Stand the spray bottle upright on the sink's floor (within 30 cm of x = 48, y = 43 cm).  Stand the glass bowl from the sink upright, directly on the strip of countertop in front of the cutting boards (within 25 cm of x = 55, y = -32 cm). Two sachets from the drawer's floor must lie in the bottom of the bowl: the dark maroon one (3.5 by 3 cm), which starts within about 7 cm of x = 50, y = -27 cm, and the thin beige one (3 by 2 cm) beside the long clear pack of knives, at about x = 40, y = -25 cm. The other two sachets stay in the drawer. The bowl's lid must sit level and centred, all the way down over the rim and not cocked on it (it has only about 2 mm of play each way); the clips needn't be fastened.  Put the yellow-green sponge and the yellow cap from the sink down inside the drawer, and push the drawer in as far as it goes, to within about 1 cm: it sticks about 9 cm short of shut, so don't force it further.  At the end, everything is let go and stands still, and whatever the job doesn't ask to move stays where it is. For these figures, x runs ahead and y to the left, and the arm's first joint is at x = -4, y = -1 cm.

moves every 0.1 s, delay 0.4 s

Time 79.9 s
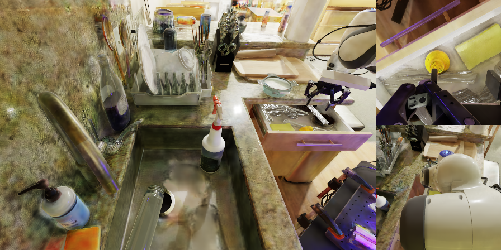C543 R642612400500600499410501543066e662474310

R500546486500489500500
R500549494500495500500
R499539505
R499527511
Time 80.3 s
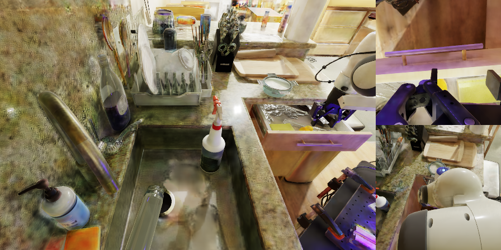C543 R643622383500600500400500507066e663473306

R499511523
R501505530
R500502537
R500501542
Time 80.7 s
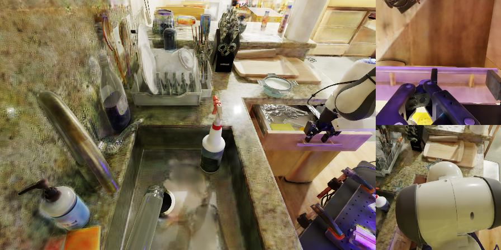C543 R643639380500600500400500499066e655479320

R500500545
R500500543
R501501541
R501501541
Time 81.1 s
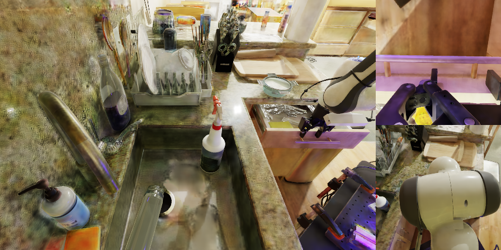C543 R643641391500600500400500499066e653482328

R501501535
R501501528
R501501519
R501501514
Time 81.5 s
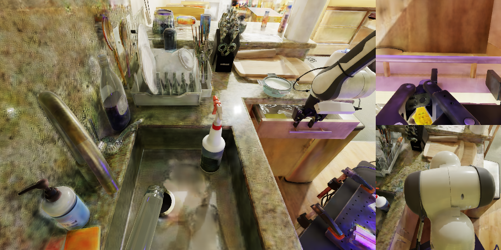C543 R642641407500600500400500499066e652487334

R501501511
R501501509
R501501506
R501501504
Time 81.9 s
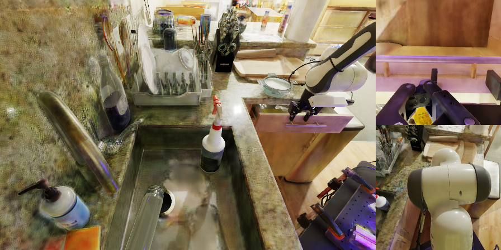C543 R642641416500600500400500499066e651490339

R502501503
R501501503
R501500503
R501500503
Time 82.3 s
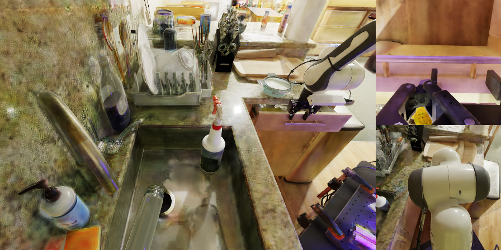C543 R642641418500600500400500499066e651491340

R501500503
R501500503
R501500503
R500500503
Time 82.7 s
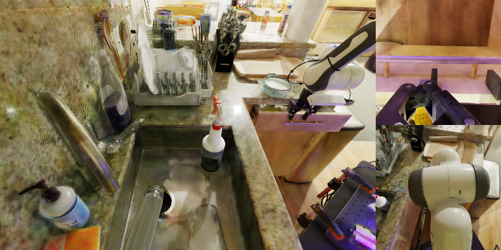C543 R642642418500600499400500499066e651491340

R500499503
R500499503
R500500503
R500494492
R500489481
R500473476501500500508
R500461478500500500508
R501449484499500500522
R502445484499500500514
R501458487499500500513
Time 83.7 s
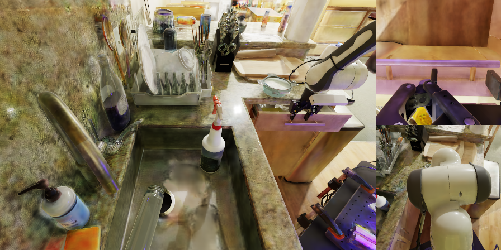C543 R642638415500600500400500499066e652488336

R500473488
R500493493
R500499496
R500501496
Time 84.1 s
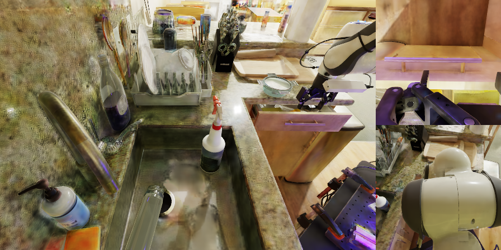C543 R643618410499600501400499499087e657479322

R500501496
R500501496
R500500497
hold
